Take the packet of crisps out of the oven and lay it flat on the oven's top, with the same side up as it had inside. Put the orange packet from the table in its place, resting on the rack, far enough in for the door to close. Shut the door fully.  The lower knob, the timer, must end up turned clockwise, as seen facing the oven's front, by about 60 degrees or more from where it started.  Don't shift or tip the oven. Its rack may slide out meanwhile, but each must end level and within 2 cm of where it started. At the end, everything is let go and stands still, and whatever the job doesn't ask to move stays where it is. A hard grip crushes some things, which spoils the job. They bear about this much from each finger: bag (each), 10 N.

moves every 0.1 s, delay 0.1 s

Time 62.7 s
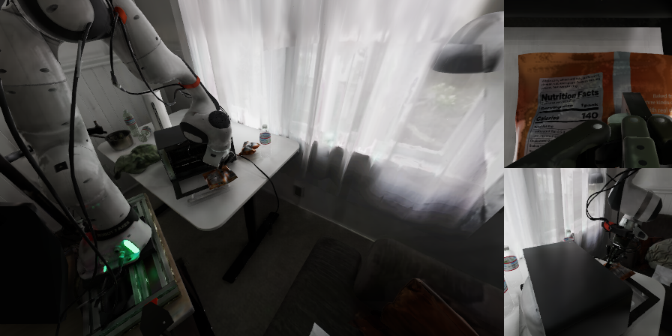C539 R455643432479589541588499547000e413493366

R501499489
R500500491
R499500493
R498500495
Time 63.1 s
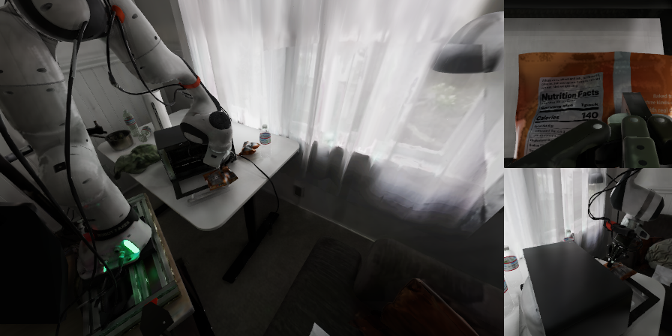C539 R455643431479589541588499547000e413492366

R498500495
R498500495
R499500496
R499500497
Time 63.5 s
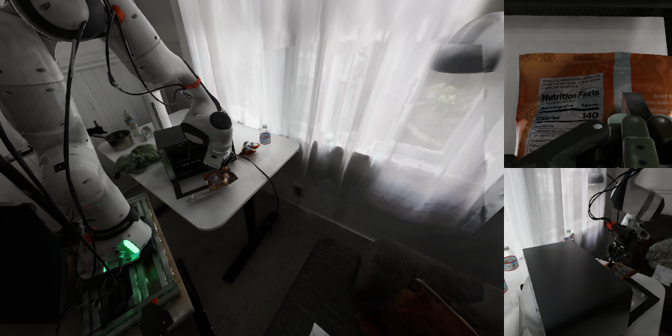C539 R455643430478588541588500548000e413492365

hold
hold
hold
hold
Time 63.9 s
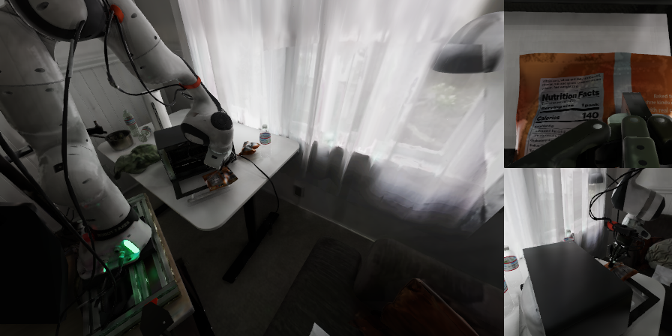C539 R455643429477588541587500548000e413492365

R501500497
R503499493
R505499490
R506498487
R505499490
R504499493
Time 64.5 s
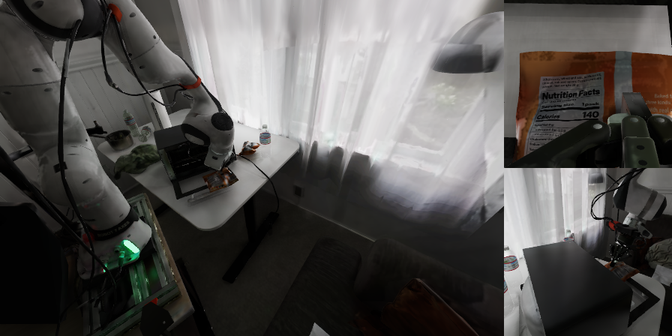C539 R456643426477589541588500548000e412492364

R502490496
R502480498
R504473490503506505500
R505469481505511510500
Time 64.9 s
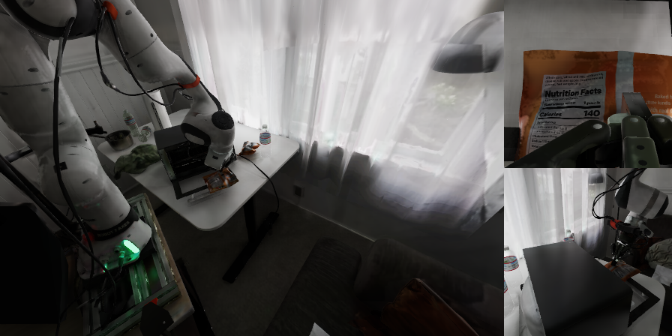C539 R456640426476588540587501549000e411491361

R508473471506515514500
R509478465506517516500
R508486474504513512500
R506489478504513511500
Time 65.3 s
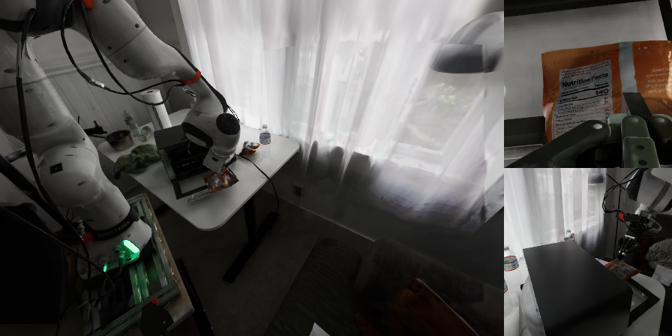C539 R458632416470581550593513535000e408489355

R505491483503512511500
R505491484503512511500
R506493488502509507500
R507494489502508506500
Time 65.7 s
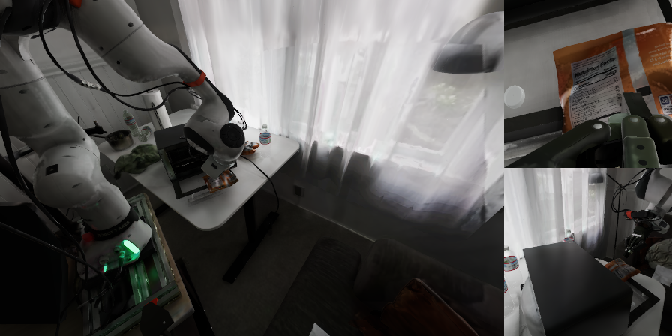C539 R459631411467576556594521527000e409488352

R506494491501507506500
R506494491501507506500
R507494491501507506500
R507494491501507505500
